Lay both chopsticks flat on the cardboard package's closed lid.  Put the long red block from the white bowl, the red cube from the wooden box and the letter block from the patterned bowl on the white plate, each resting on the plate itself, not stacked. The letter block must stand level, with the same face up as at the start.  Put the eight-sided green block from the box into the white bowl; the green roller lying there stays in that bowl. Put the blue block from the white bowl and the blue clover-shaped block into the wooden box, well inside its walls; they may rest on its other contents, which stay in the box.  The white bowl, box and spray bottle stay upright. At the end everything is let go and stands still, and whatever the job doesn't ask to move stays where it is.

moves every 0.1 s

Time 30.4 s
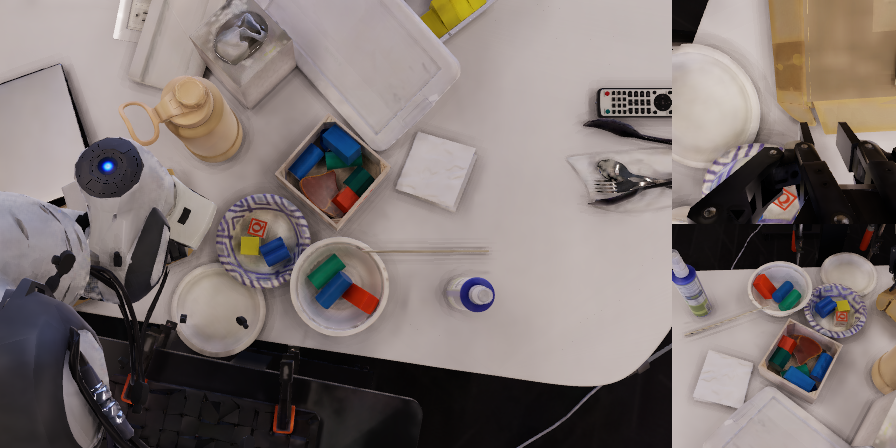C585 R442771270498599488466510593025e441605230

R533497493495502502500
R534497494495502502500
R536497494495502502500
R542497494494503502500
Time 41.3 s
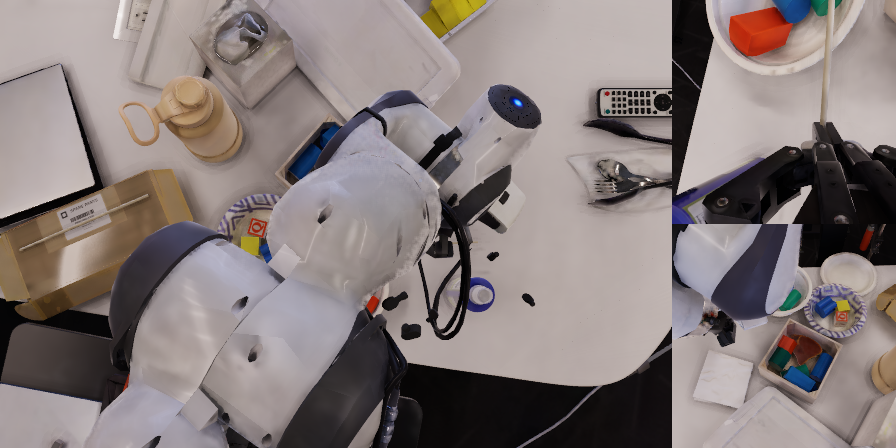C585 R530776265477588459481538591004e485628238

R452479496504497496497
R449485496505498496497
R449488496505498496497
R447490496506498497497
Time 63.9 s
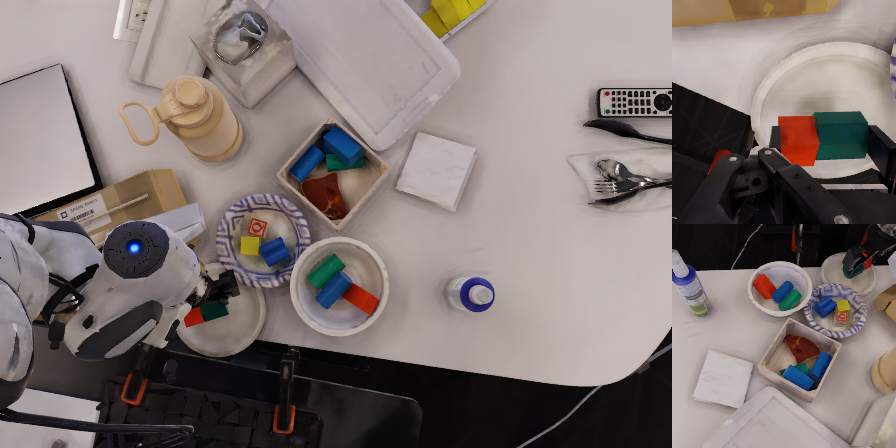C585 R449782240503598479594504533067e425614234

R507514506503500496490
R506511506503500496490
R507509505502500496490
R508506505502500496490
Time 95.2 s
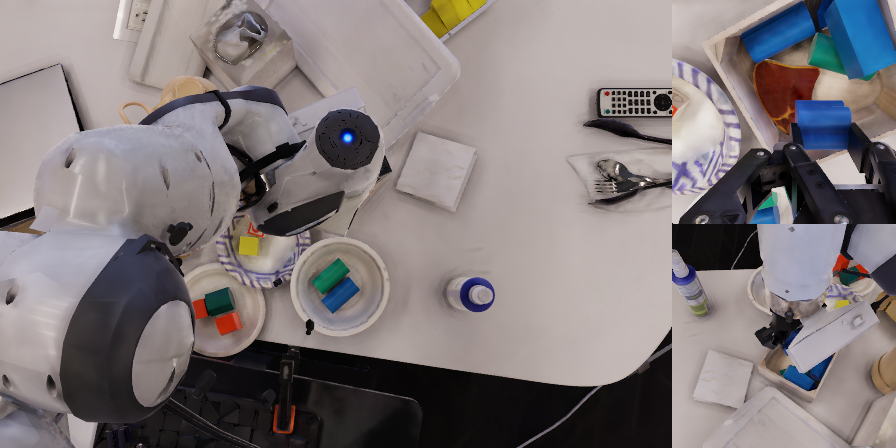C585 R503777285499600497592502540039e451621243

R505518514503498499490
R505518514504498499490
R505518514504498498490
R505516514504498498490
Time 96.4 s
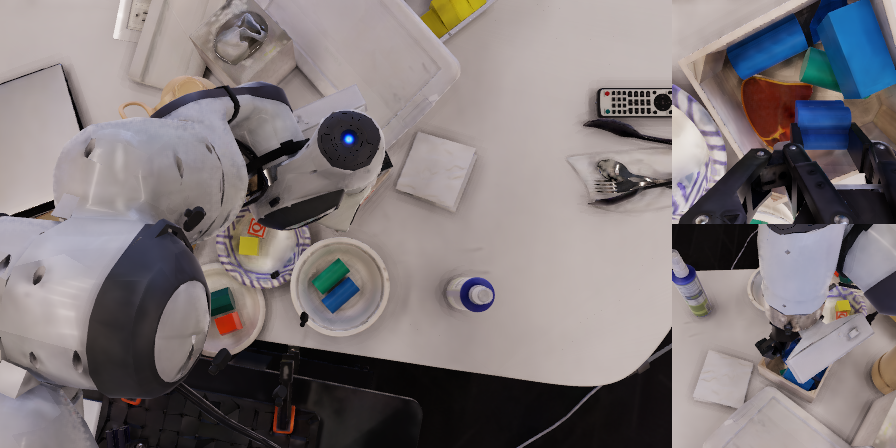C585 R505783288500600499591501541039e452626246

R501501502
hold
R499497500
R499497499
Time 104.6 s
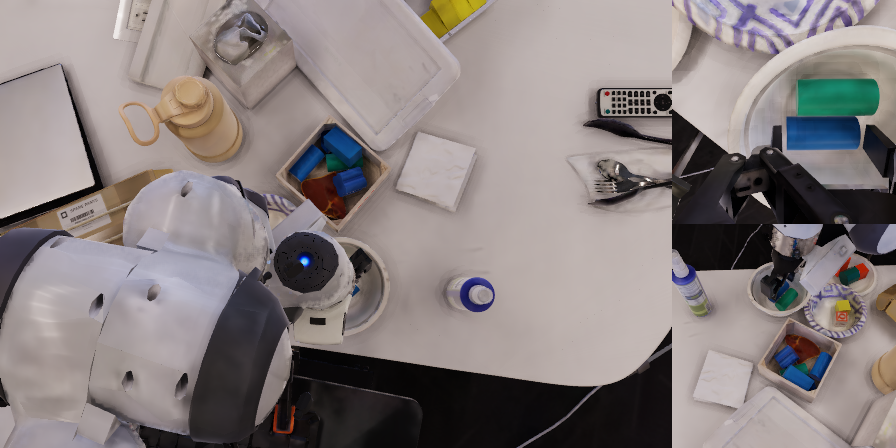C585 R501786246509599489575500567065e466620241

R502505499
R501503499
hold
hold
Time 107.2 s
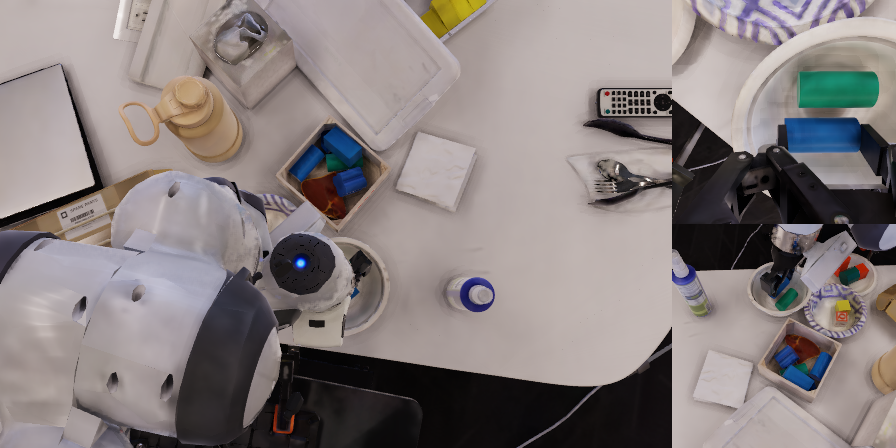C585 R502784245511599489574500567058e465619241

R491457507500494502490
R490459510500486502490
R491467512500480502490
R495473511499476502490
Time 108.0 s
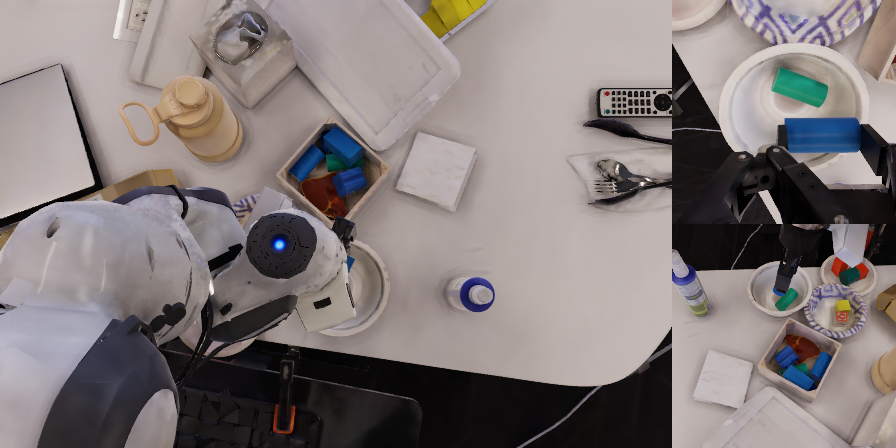C585 R500766255514599494541499591058e451605231

R506498526499471501490
R507500529499471501490
R507502531499471501490
R505503532500471500490
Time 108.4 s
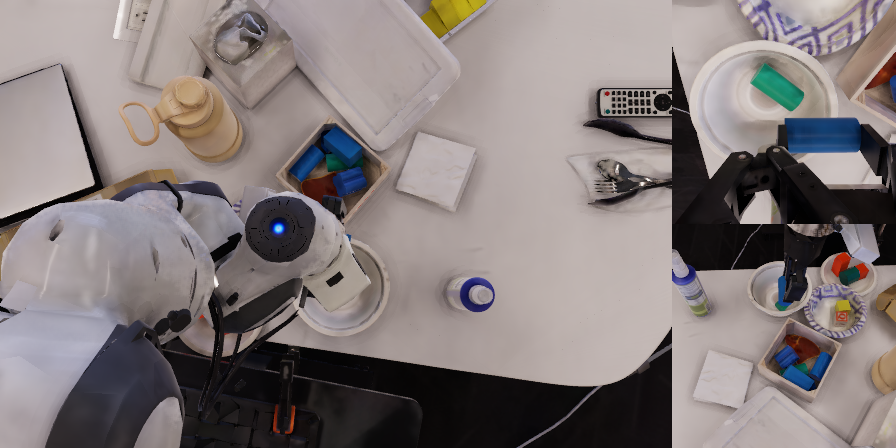C585 R500765262515599498513500599058e452604231

R503503531500471500490
R501504531500471500490
R499504530500471500490
R498505530500471500490
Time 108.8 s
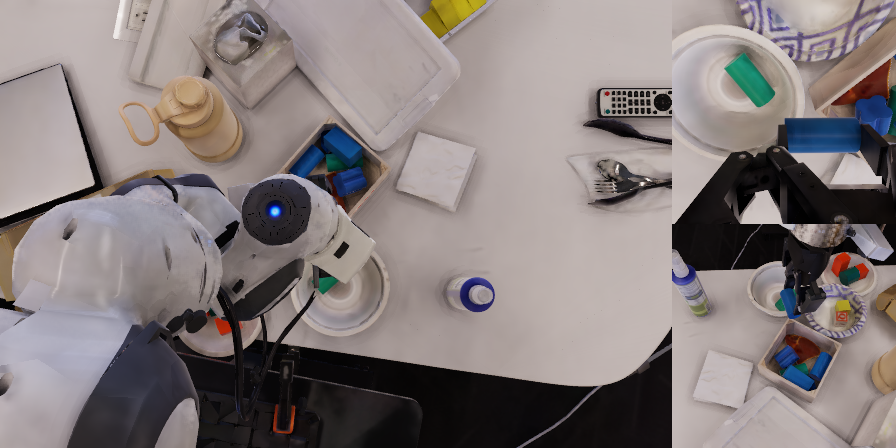C585 R499765269514599501488500599058e454604231

R496505529500471500490
R495506528500471500490
R494508527500471500490
R494511527500471499490
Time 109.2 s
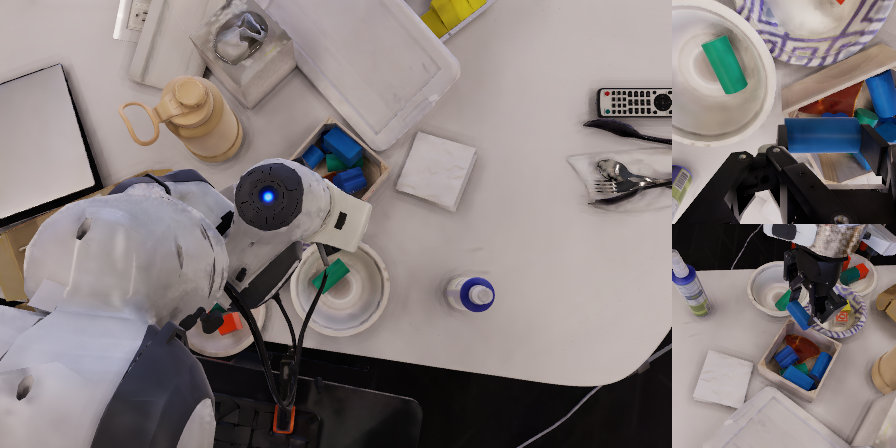C585 R495765278513599506457500590058e457605231

R495516525501471499490
R495522523501471499490
R497530520500472500490
R499535517500472500490
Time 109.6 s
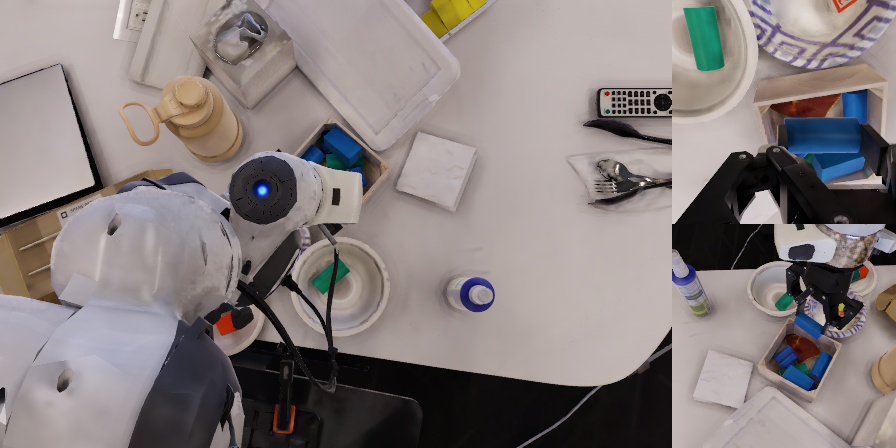C585 R492767283511599510433500574058e461607232

R501539514500480500490
R502539511500488500490
R502536510500494500490
R501532510500497500490
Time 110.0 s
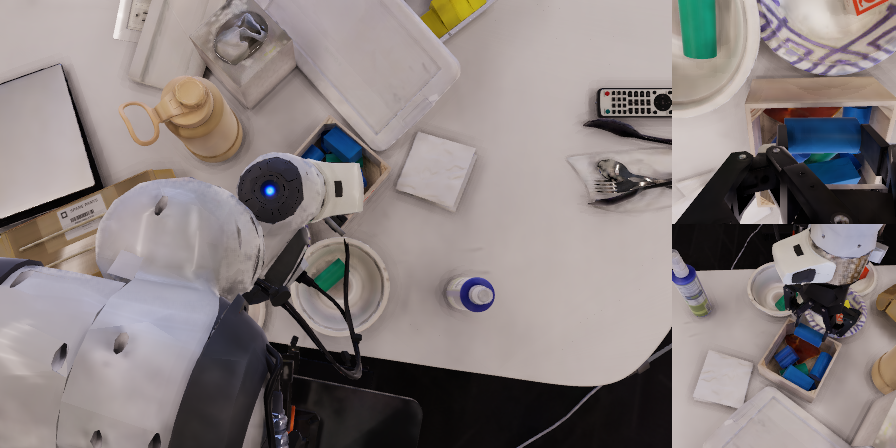C585 R492773284510599510425501566058e465612236

R501528509
R502525508
R502523507
R502521506
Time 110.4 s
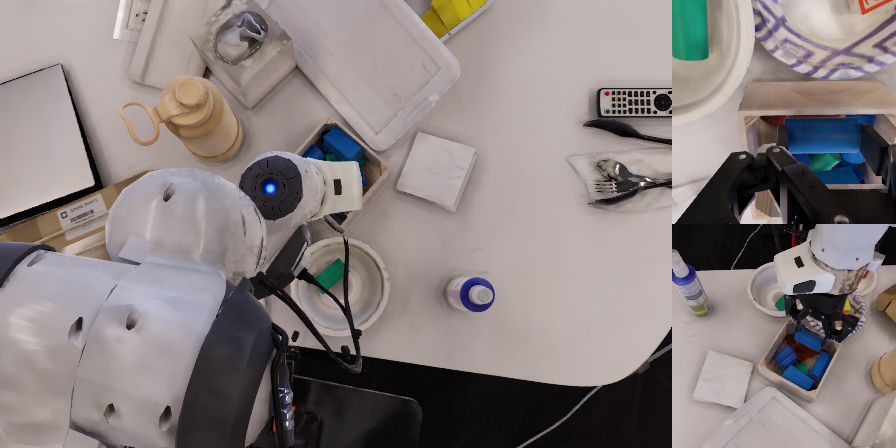C585 R492778285510599510425501566058e465616239

R501521506
R501521506
R501519505
R501517505
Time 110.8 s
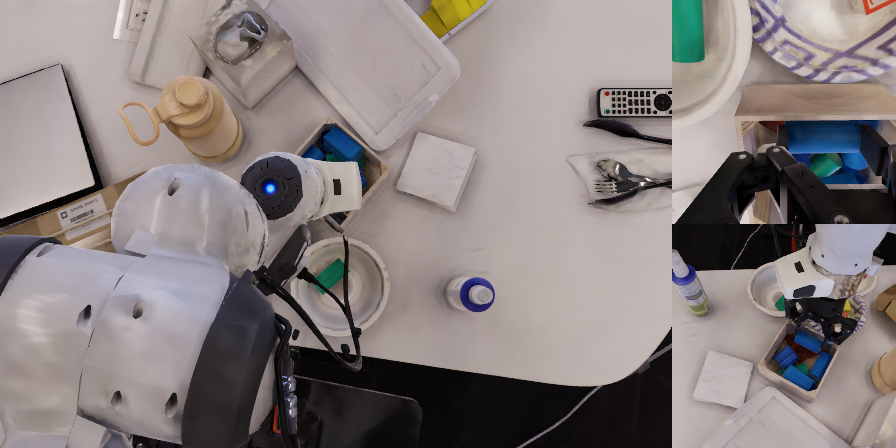C585 R492780285510599510424501565058e466618240

R501515505
R501513505
R501512505
R502511504
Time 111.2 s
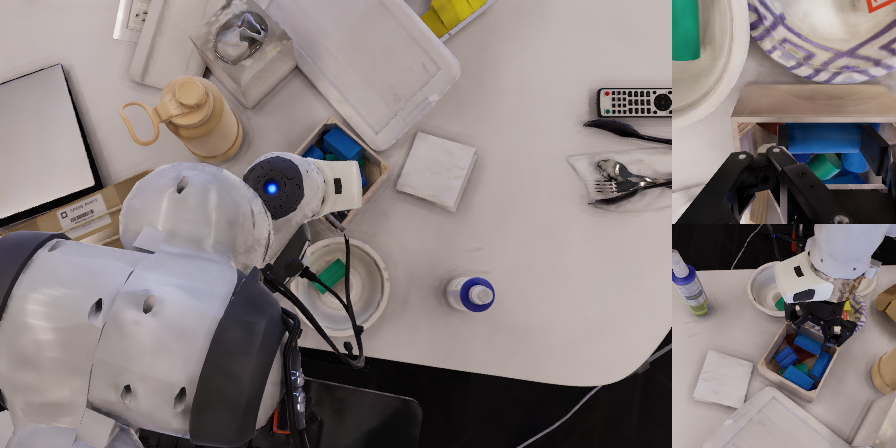C585 R492782286510599510423501564058e467620241

R501509503
R500505502
R499501501
R498499501
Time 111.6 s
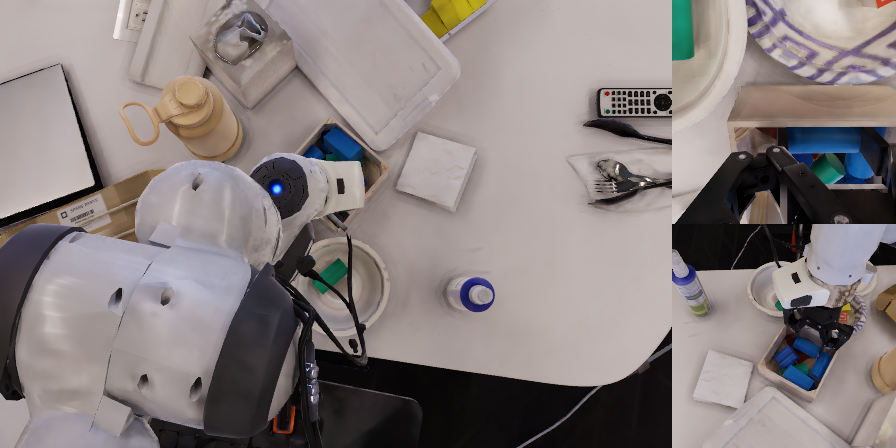C585 R493784286510599511424500565058e468622242

R499497500
R499497499
R500497499
R500497499
R500497499
R500497499
R500497499
R500497499
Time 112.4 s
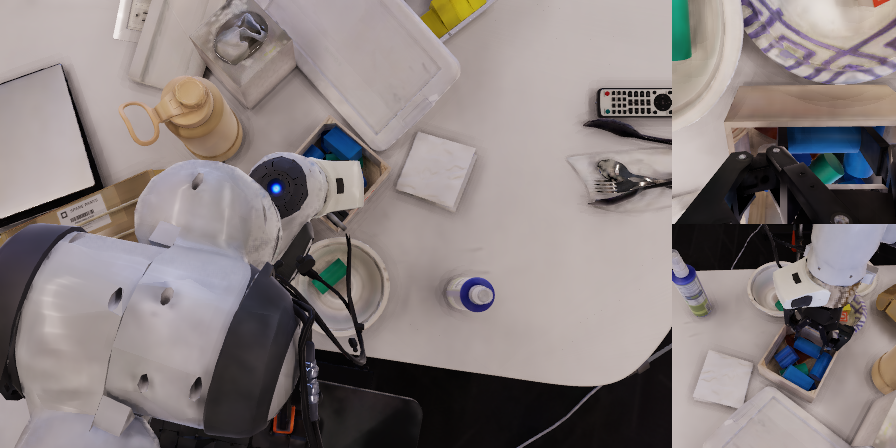C585 R492784287510599511424500565058e468622242

R500497499500499500514
R500497499500499500510
R500498498500500500510
R500498497
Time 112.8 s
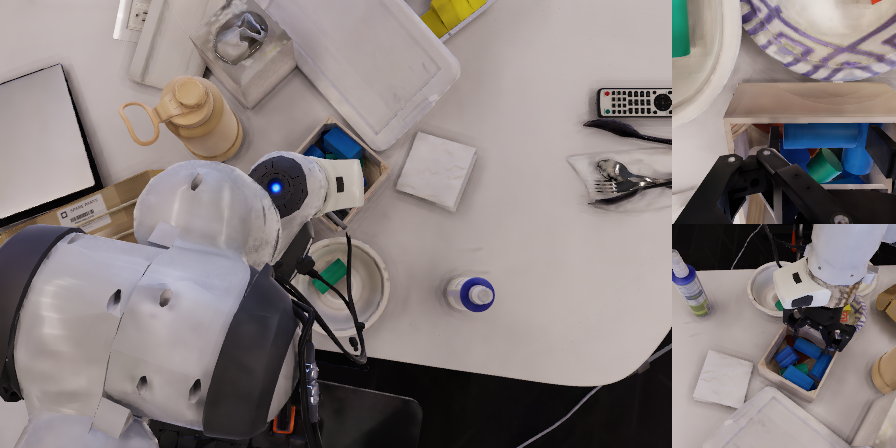C585 R492784287510599511424500565069e468622241

R500500497
R500500497
hold
hold
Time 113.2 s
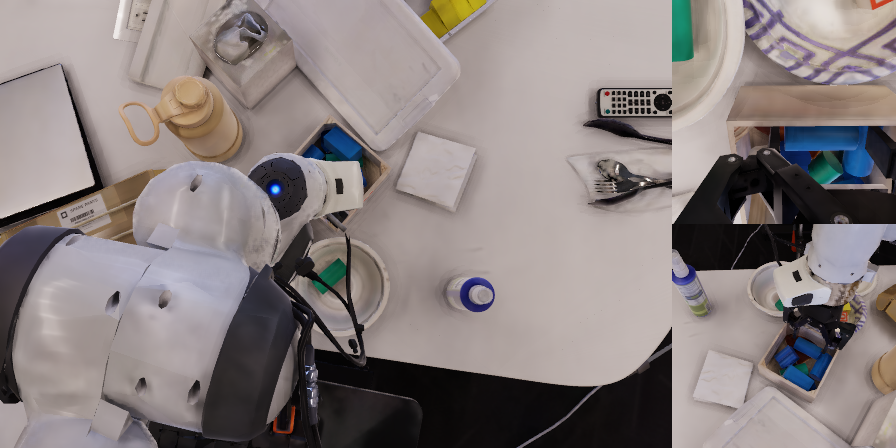C585 R492784286509599511424500565068e468621241

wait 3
R498492496
R496483492
R494473490500504500500
R493466489500508500500
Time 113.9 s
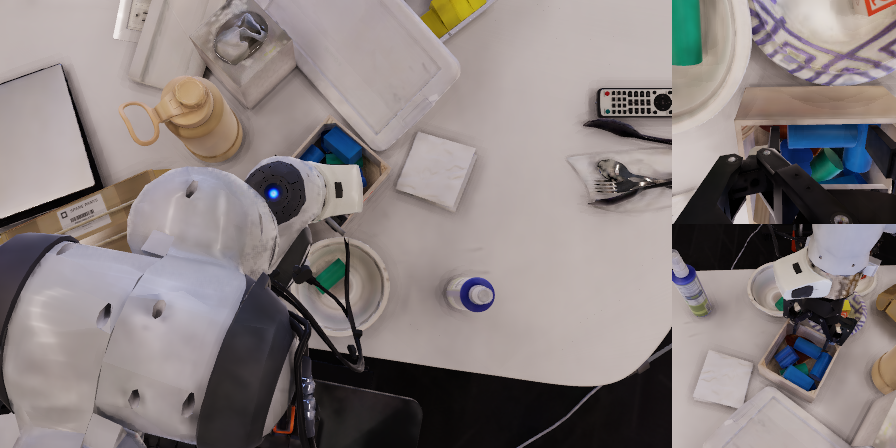C585 R492780285510599511425500566068e467618239

R492464488499516500500
R490465487498522501500
R486468485497526502500
R485471485497527503500
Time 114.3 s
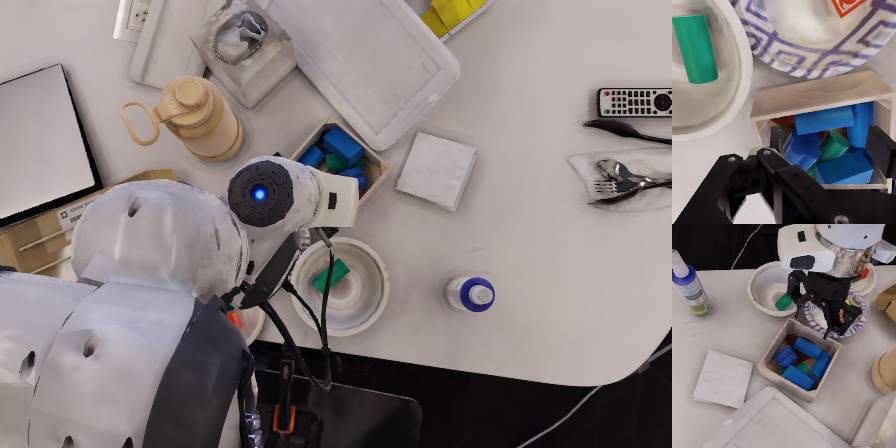C585 R491771282512599509440500580068e461610234

R484474483498528503500
R484477481498528503500
R484482479498529503500
R483485477498529504500
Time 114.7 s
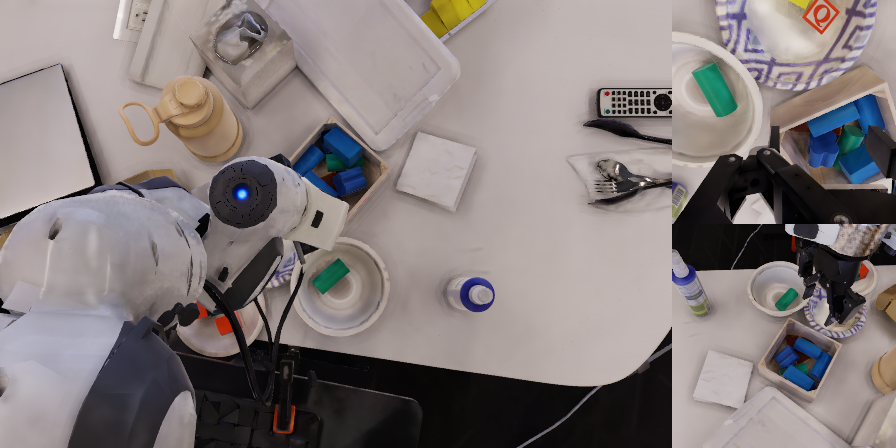C585 R488765277512599505462500592068e454604230

R482490477498529504500
R481494476499529504500
R480496476499529503500
R479498476499528503500
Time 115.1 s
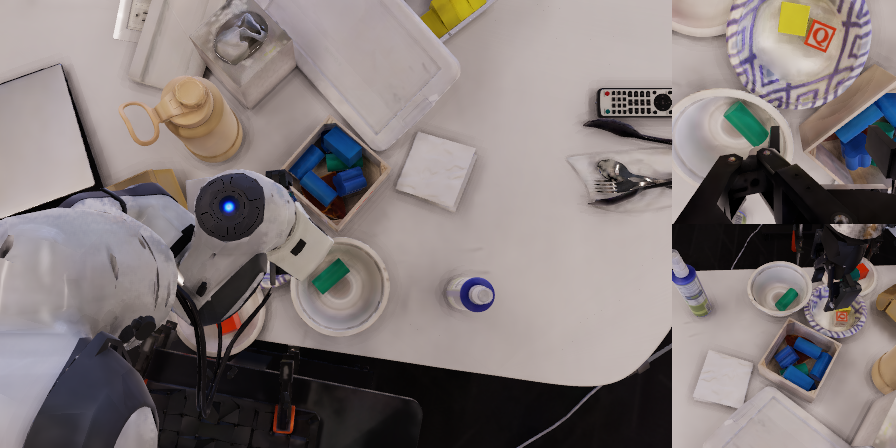C585 R485763270511599502490499600068e449601227

R477498477499528504500
R476498478500529504500
R475498479500529504500
R474498479501529504500
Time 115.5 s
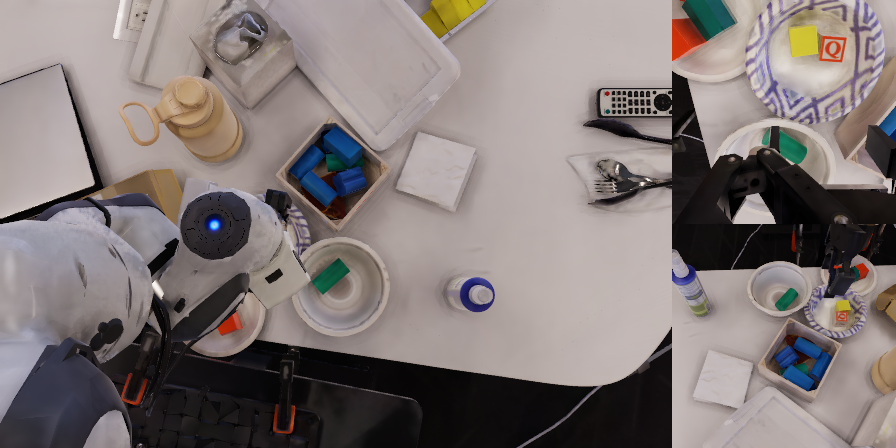C585 R479763262509600498523500597068e445599225

R471498480501529504500
R470498481501529504500
R470498482501528504500
R470498483502528503500
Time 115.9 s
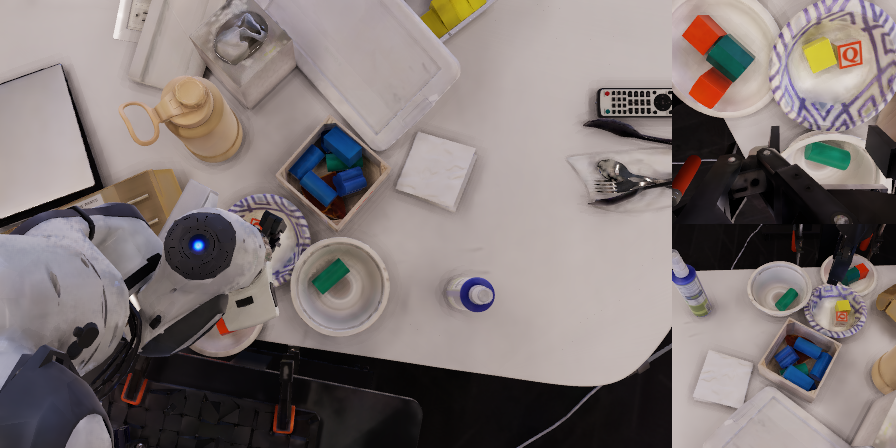C585 R473763255506600497550500587068e443598223

R470498484502528503500
R471498484502529503500
R472498485502529502500
R473498485503529501500e492497495
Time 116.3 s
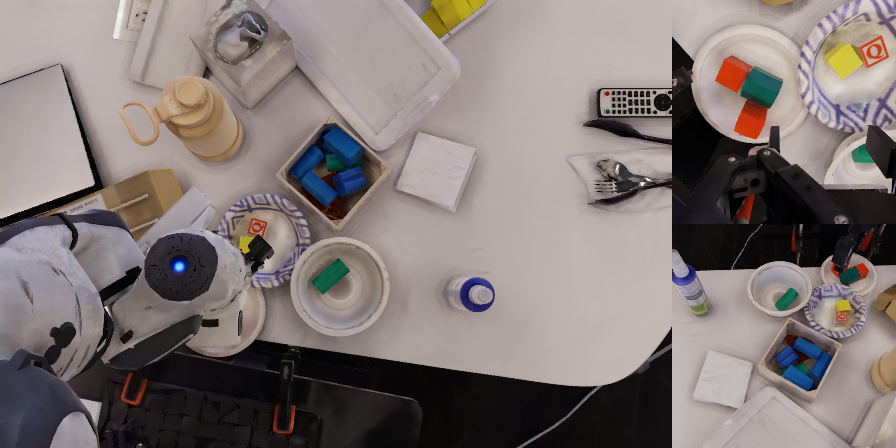C585 R466763250502600496570501571068e442597222

R481498491503520501500
R483498492502518501500
R484498494502517501500
R485498494502517500500
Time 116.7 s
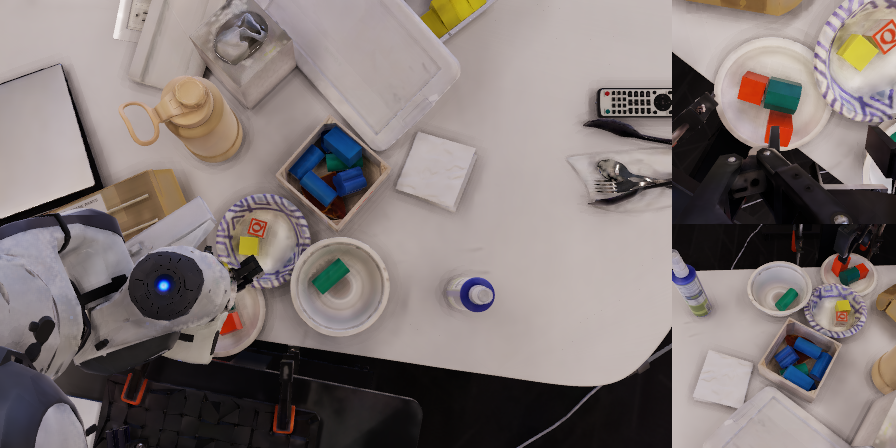C585 R460763245501600497585501553068e440597221

R487498496502512500500
R488498497502511500500
R490498498502511500500
R490499498502511501500
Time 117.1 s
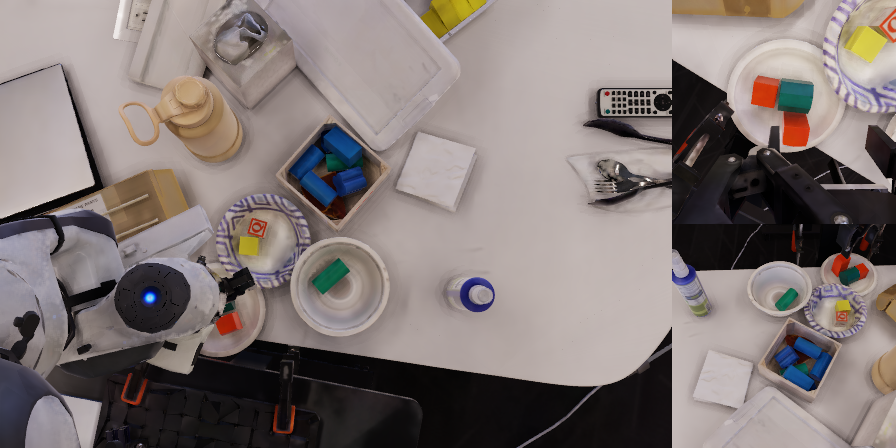C585 R457763243501600498590500544068e439596221

R490499499502511501500
R489499500502510501500
R490499502502509500500
R492499504502506500500
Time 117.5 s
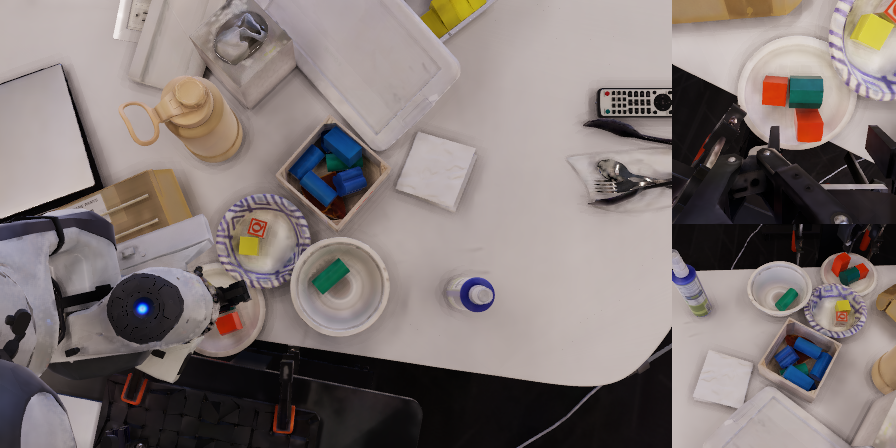C585 R455763241500600498594500535068e439596220

R494499506502503500500
R496500507
R496500507
R496500507
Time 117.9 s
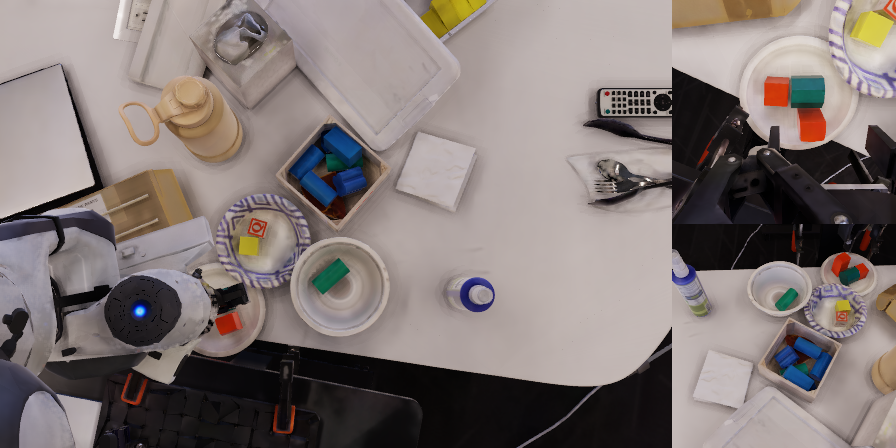C585 R455763240500600498595500532068e439596220

R497500507
R497500507
R499501504
R500501502
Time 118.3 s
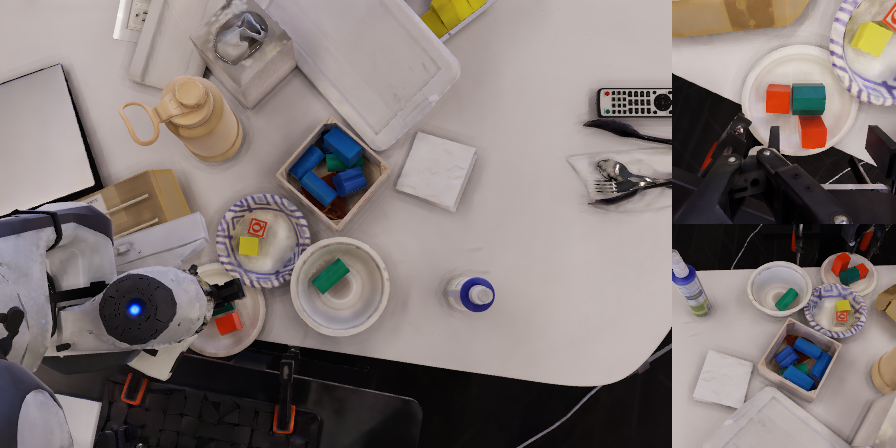C585 R454762242500600500594500533068e438596220

hold
R502502499
R501502499
hold
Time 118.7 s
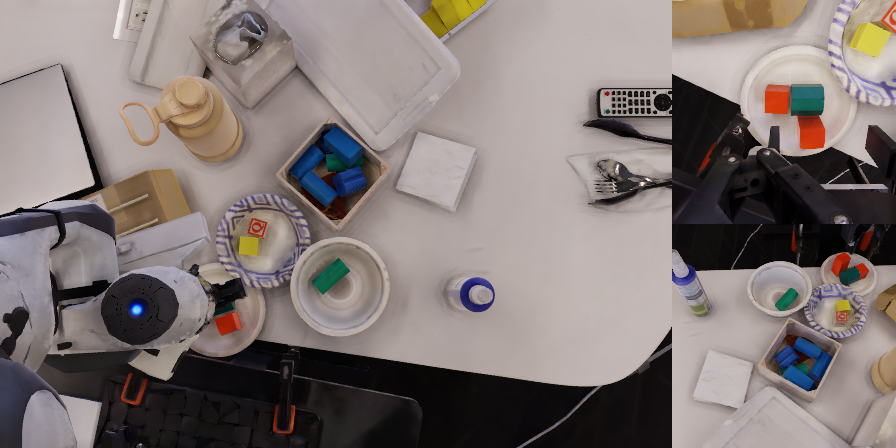C585 R454762242500600500594500533068e439596220

hold
hold
hold
hold
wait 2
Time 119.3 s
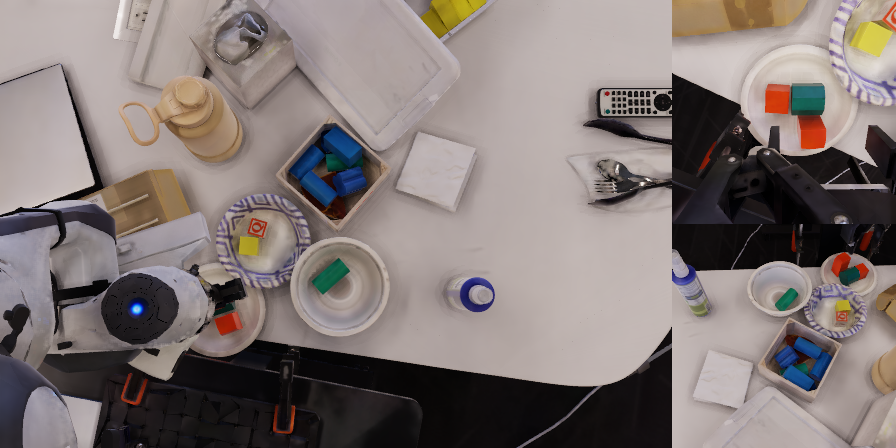C585 R454763242500600500594500533068e439597221

hold
hold
hold
hold
R500505502500501500483
